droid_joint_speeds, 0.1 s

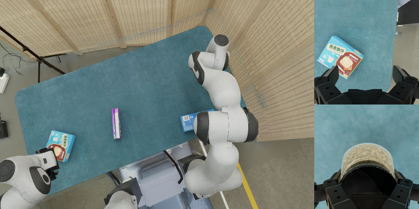R joints -14 26 -12 -110 8 135 49, 564 -519 130, 1 0 -100, -83 56 0, 69. L joints 10 -34 15 -148 10 115 62, 332 416 317, 1 1 -100, -100 -2 -1, 85. Camera 211 -69 1343, 20 -7 -98, -37 -93 -1

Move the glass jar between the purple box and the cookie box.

[0.02, 0.00, -0.02, 0.00, 0.02, 0.00, -0.01, 0.66, 0.00, 0.00, 0.00, 0.00, 0.00, 0.00, 0.00, 0.00]
